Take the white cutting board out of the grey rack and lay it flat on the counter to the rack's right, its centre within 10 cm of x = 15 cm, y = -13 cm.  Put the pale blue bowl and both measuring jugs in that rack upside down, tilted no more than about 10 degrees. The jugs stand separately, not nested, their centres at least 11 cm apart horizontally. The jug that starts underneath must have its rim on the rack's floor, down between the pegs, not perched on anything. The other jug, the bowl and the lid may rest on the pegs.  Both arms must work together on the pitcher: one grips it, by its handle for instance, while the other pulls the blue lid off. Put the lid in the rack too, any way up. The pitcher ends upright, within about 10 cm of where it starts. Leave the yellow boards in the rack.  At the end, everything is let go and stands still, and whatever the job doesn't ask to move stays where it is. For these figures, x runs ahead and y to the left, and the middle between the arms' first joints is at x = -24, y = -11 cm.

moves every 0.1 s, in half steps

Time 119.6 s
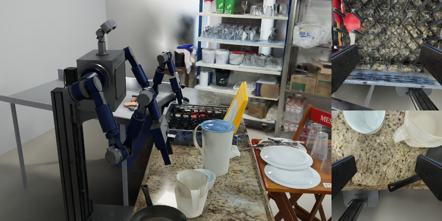C520 R506683597527596498488501401086e456672593 L526681794528596497490500401087e479672804

L504500499500502500500e500500500
R504496501 L518500487499506496500e499500496
R504496501 L535500481500514492500e497502494
L550502474503520486500e498502493
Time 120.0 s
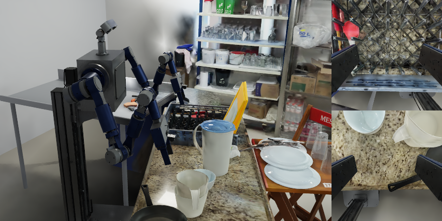C520 R506683597527596498488501401086e456672593 L531681791532595496482502402087e479672804

L564502468505524483500e498504493
L576500465507530481500e500502492
L586498463508534477500e498502490
L593498461512536473500e496504490
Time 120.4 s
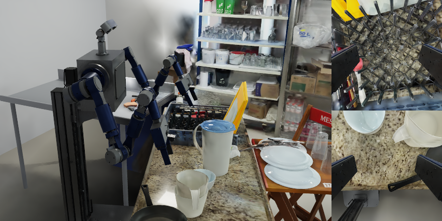C520 R506683597527596498488501401086e456672593 L549681784545589493460513409087e479672803

L598496461518540470500e497504489
L601496461523542470500e498502490
L598494458528542468500e498502490
L595488459530542465500e497504489
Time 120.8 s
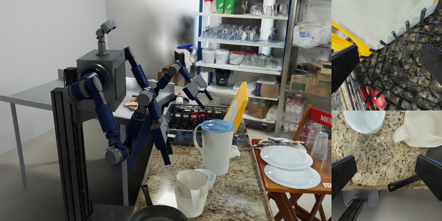C520 R506683597527596498488501401086e456672593 L570680776562578492440541432087e478672801

L592486456533542465500e497504489
L584486456536542465500e497504489
L577484455538540467500e497504489
L567484456538536470500e498502490
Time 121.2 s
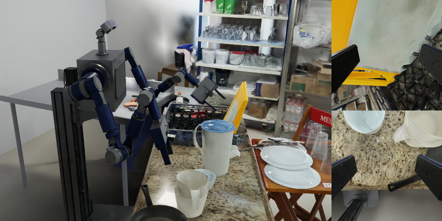C520 R506683597527596498488501401086e456672593 L586678768576565491437569463087e478673800

L557484455536534471500e498502490
L547486457532532473500e497504492
L536486460528528477500e497502492
L526488467524520481500e498502493
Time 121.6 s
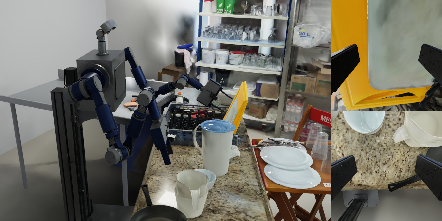C520 R506683597527596498488501401086e456672593 L597675760585551486448585498087e477674798

L518490473517514486500e500500494
L511494483508508491500e500500494
L504496493e500500494
L501496496
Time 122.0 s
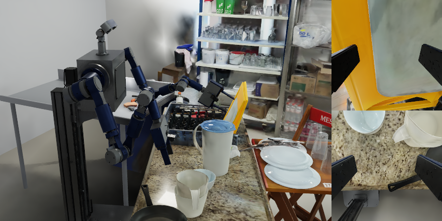C520 R506683597527596498488501401086e456672593 L599674756587547485454588508087e477674798

L500496497
L500496497
L501496496
L501498496
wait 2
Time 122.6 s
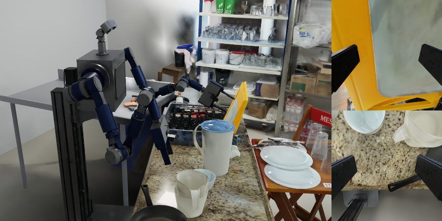C520 R506683597527596498488501401086e456672593 L599674756587547484454588508087e477674798

hold
L510504498
L521510498
L524510495
L524510495
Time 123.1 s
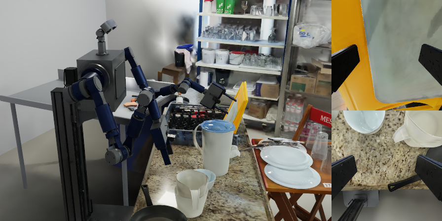C520 R506683597527596498488501401086e456672593 L603678755587547485454588509087e478673797

L523510497
L517510497
L515508495
L507508498
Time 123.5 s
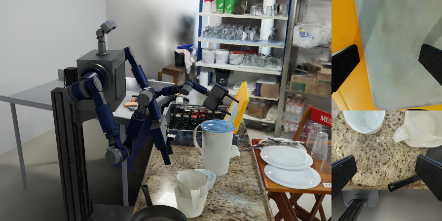C520 R506683597527596498488501401086e456672593 L607679755587547485454588509087e480672796

L500510500
L497512500
L497510500
L496510501
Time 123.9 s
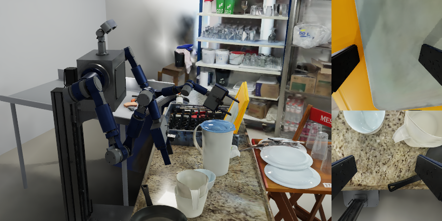C520 R506683597527596498488501401086e456672593 L607679754587546484455589508087e479672796

L494510500
L497510500
L497510500
L496510501
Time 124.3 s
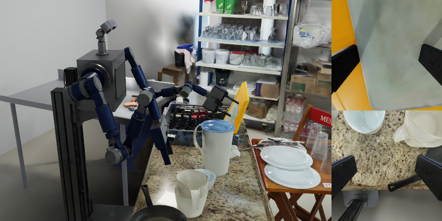C520 R506683597527596498488501401086e456672593 L606681755588546484455589509087e478673796

L496512501
L490506502
L484500502500500497500
L480498503500500494500
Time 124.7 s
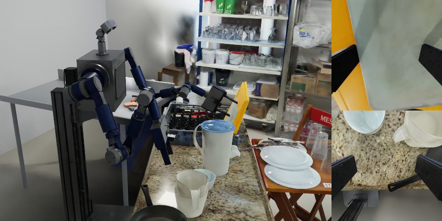C520 R506683597527596498488501401086e456672593 L604680755589543484458590507087e475675797

L475498503500500494500
L473498505498500493500
L479500505
L479502505499500496500
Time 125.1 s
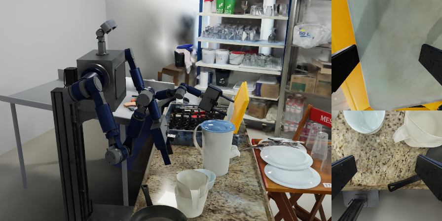C520 R506683597527596498488501401086e456672593 L599679755591538483462592507087e470679798

L473500505498500493500
L472502506500500494500
L473502505500500494500
L477502503499500496500
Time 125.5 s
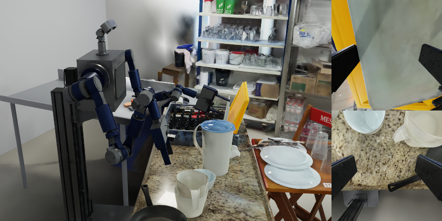C520 R506683597527596498488501401086e456672593 L594678756593533483467594506087e463683799

L477504503499500496500
L473504505498500493500
L472504506498500493500
L472504506498500493500
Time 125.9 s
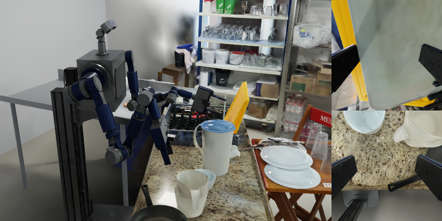C520 R506683597527596498488501401086e456672593 L588678757594528482473596505087e455686800

L477506503
L477506503499500496500
L475506506498500493500
L472508506498500493500
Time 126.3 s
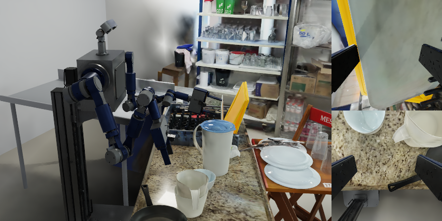C520 R506683597527596498488501401086e456672593 L584678758595523482477597504087e449688800

L482508505
L493494502501500501500
L497478500501500504500
L496470499500500506500
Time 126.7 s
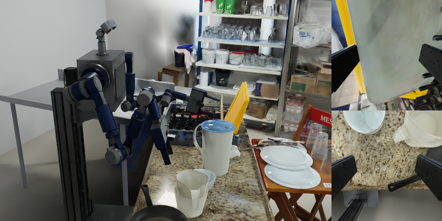C520 R506683597527596498488501401086e456672593 L580678759595526482475597504087e447688800

L497472500500500506500
L497472500500500506500
L497476500501500504500
L503484500505500518500
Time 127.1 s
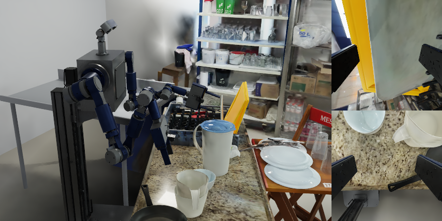C520 R506683597527596498488501401086e456672593 L580674759593532483468595506087e454686801

L507490498506500534500
L511484497505500535500
L511484497505500535500
L511482497508500535500
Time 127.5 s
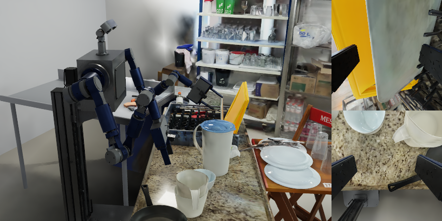C520 R506683597527596498488501401086e456672593 L581672759581557485444582511087e473676798

L510482496506500537500
L510482496505500535500
L511484497505500535500
L506488497503502520500
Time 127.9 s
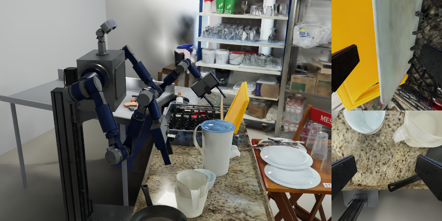C520 R506683597527596498488501401086e456672593 L584669759564576489425565514087e490662793

L501490499
hold
hold
hold
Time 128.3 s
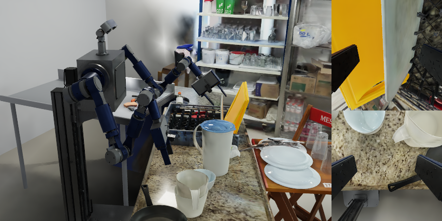C520 R506683597527596498488501401086e456672593 L584668759564576488425565514087e492658792

L503508500503500517481
L507516498508500532481
L508516497508500535474
L508510497505500535479
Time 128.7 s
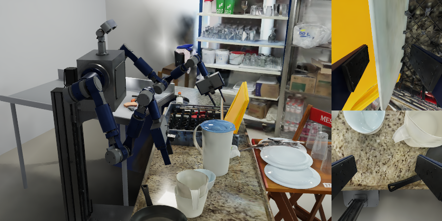C520 R506683597527596498488501401086e456672593 L585674759544590493412544516055e499647788

L506514497506500537473
L507510498508500535478
L504500499503500520462
L503492497500500503467
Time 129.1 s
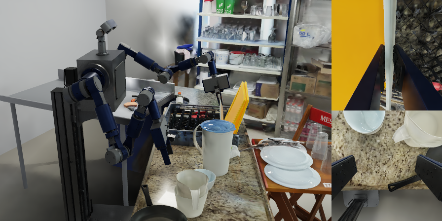C520 R506683597527596498488501401086e456672593 L586675759525597496405526517009e505630784

L499498499500500500491
L501500499500500500494
L503500500500500500494
L503498500500500500494
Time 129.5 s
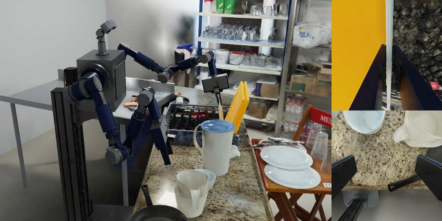C520 R506683597527596498488501401086e456672593 L585675759524597497405525517007e505631784

L493490502500500497494
L484482502499500496494
L480482503499500496494
L485480505500500494495
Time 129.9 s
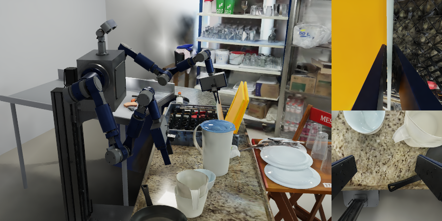C520 R506683597527596498488501401086e456672593 L581672759527596496405527517006e504635785

L485482505500500494495
L485480505500500494496
L485480505499500496496
L486484503
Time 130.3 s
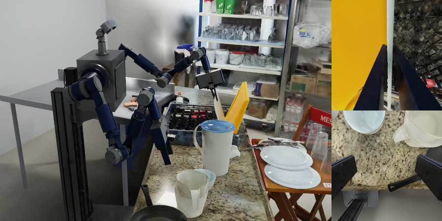C520 R506683597527596498488501401086e456672593 L578668760531595495407531517005e503638786

L486484503500500497496
L485482505500500494496
L482482505500500494496
L482480505499500496496
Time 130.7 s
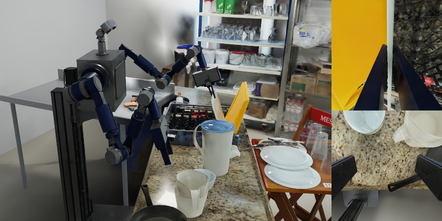C520 R506683597527596498488501401086e456672593 L574664760535594494408535518005e502641786

L483480503499498496496
L483480506499498496496
L483480506499500496496
L487486502
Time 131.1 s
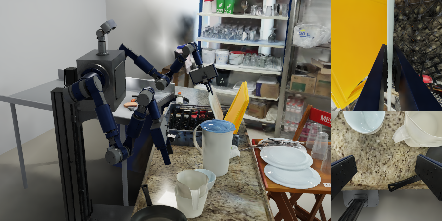C520 R506683597527596498488501401086e456672593 L571659761538592493409538517005e501643787

L486486503500498497496
L485482505500498494496
L483480503
L482480505499500496496
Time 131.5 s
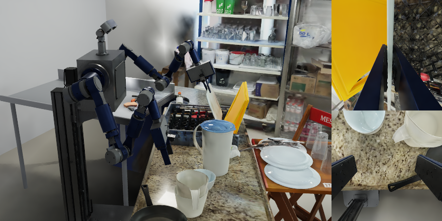C520 R506683597527596498488501401086e456672593 L567656762541591493411542517005e501643787

L485478505500500494496
L483480503500498494496
L483480503
L487486504500500497496
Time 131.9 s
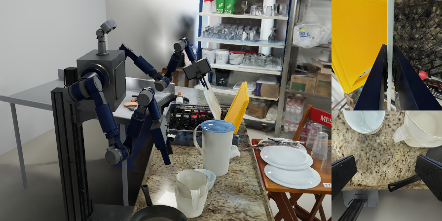C520 R506683597527596498488501401086e456672593 L564651763545589493412545516005e500644786

L494492503
hold
hold
hold
L501502501e499502499
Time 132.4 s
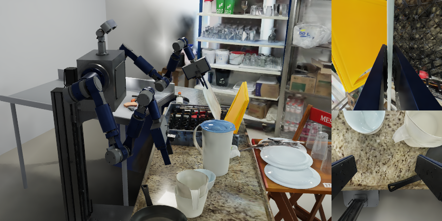C520 R506683597527596498488501401086e456672593 L563651763545589492413546517005e500645786

L500506503506496497496e496508496
L499508507510494493496e491518495
L496512510514494488496e487526493
L493514510517492486496e481534493
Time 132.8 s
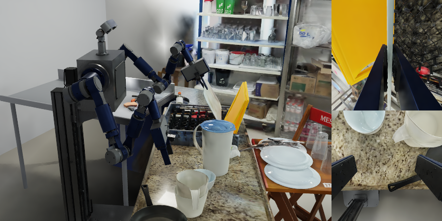C520 R506683597527596498488501401086e456672593 L563652765551586502415550517005e498648785

L489512509517492483496e477538489
L485508507515492481496e473542488
L479506502514492480496e469544486
L473502499511492477496e466544487
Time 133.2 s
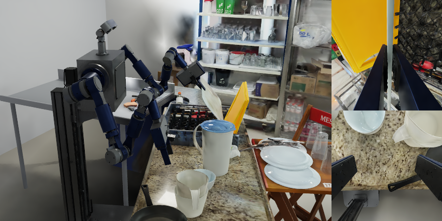C520 R506683597527596498488501401086e456672593 L559653766564576515423561518005e492657782

L467498499509492476496e463546487
L462496497507494479496e462542485
L460494495502496480496e462538485
L460494498500494480496e462536488
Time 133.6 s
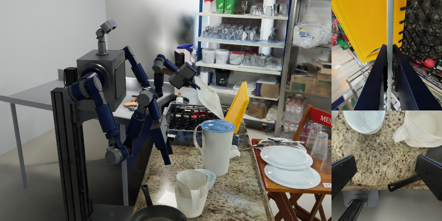C520 R506683597527596498488501401086e456672593 L551652765575563520434573518005e484665780

L460494498497494483496e464532488
L462496499496496487496e469526489
L469496501496496490496e474520492
L479498502497496492496e480516495
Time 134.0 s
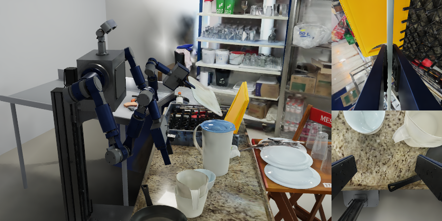C520 R506683597527596498488501401086e456672593 L544650765580556521441579514005e478671778

L487498502e487510496
L494500500e494502497
hold
hold
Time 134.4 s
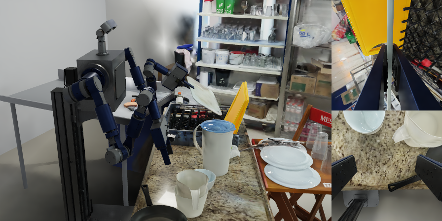C520 R506683597527596498488501401086e456672593 L543650765581555521442580513005e477672777

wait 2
L503500503499498499496e499502501
L507502507497494494496e490510504
L510504513496488487496e479518507
L513508518494482483496e469526512
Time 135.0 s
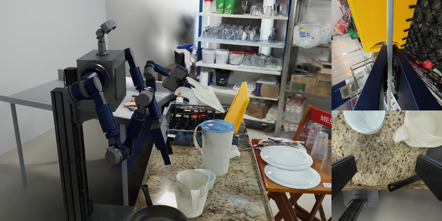C520 R506683597527596498488501401086e456672593 L545650766583550524447585506005e473674778

L515508522494480477496e461532515
L512506522495480473496e449536518
L507504521497480469496e440538520
L503498514499484463496e430538524
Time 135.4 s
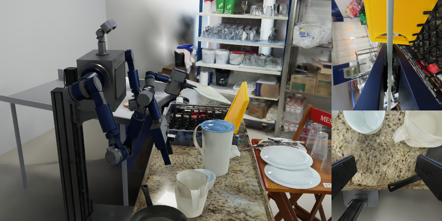C520 R506683597527596498488501401086e456672593 L547651770587535535464593496005e464681782

L494494500503492459496e423538528
L485492480505500457496e414536531
L475494457509508459496e409530529
L463498429511520460496e404524530
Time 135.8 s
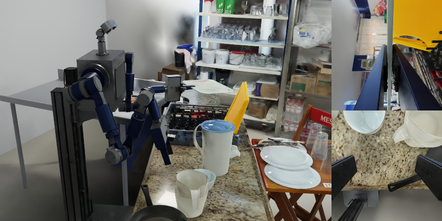C520 R506683597527596498488501401086e456672593 L544648764594500534501600499005e444689789

L451508401512532464496e402518533
L435520377514540471496e403510532
L418538357514546480496e404504530
L401554346514552486496e407498530
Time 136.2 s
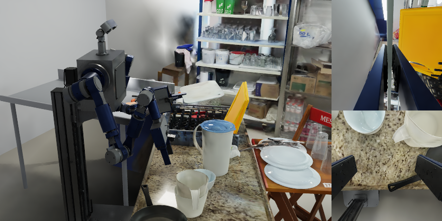C520 R506683597527596498488501401086e456672593 L529653736598478501522598503005e423691796

L385568342513556493496e410492530
L373578350513556501496e416486527
L364584361510554507496e426484525
L365582381510548510496e435482521
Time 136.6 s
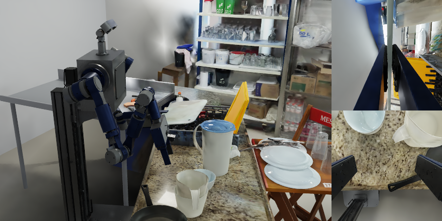C520 R506683597527596498488501401086e456672593 L500670703589481459522598501005e406688801

L374574403510540510496e447482518
L390562427506534511496e458484515
L417546451504524510496e469488512
L453526474503512506496e483492506
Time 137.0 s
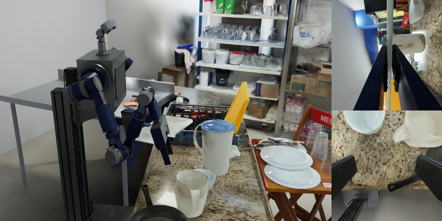C520 R506683597527596498488501401086e456672593 L479682689579489439515599502005e398685804

L484508493e493498502
hold
hold
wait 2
L501506499e500500497
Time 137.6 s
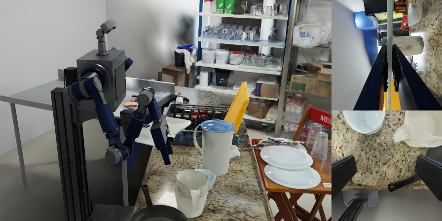C520 R506683597527596498488501401086e456672593 L478683688578490439514599502005e398685804

L504526496501494504496e500502486
L508552494502488507496e499502469
L508572494499486510496e499502458
L507582496500482511496e500500448
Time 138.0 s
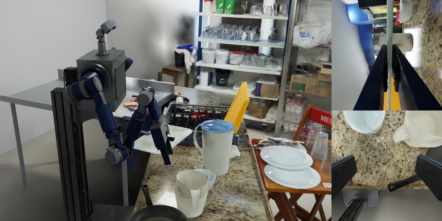C520 R506683597527596498488501401086e456672593 L479696687584495446508600503005e397685797

L504584496500480511496e502498438
L497580497497478511496e504496435
L493572499499480510496e506494436
L489560500497482509496e506494445
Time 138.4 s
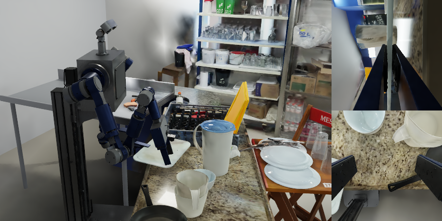C520 R506683597527596498488501401086e456672593 L478713687591502459499600503005e398684784

L487546502499486507496e508494452
L489530500499490504496e505494466
L492516500499494501496e502496477
L496504499e501498493
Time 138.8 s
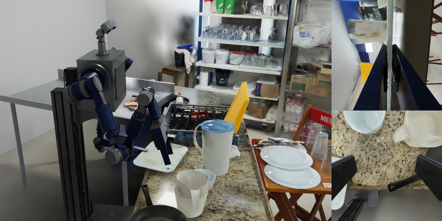C520 R506683597527596498488501401086e456672593 L476719688594504465496600502005e399683777

L500500500
hold
hold
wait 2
L501512501500498500496
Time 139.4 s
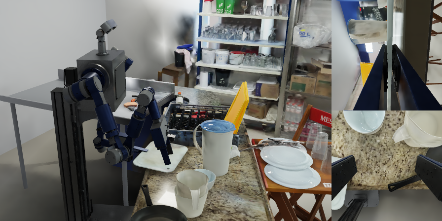C520 R506683597527596498488501401086e456672593 L476720688594504466496600502005e400683777

L501524501500494500496
L501526499
L501518499500496500496
L500508500500498500531
